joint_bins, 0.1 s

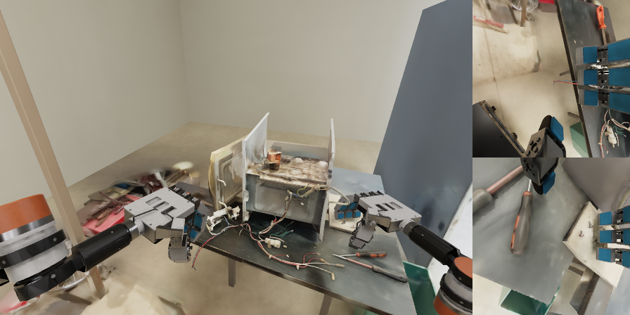R joints 143 -57 25 80 -29 -27 -89, 666 -369 37, 2 9 -100, -94 34 1, 97, tips -102 -48 145, -136 -163 144, -108 -180 141, -78 -195 139. L joints -160 -71 -23 113 -8 -62 126, 534 129 114, 5 9 -99, 100 -2 5, 40, tips -100 64 136, -101 119 137, -73 133 134, -43 141 127. Torso joints 386. Base. Camera 117 0 562, 90 1 -43, 1 -100 1

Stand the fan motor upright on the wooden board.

132 131 125 133 135 125 125 178 128 128 128 128 128 128 128 128 128 128 128 128 128 128 128 128 128 128 128 72 128 128 128 128 128 128 128 128 128 128 128 128 128 128 128 128
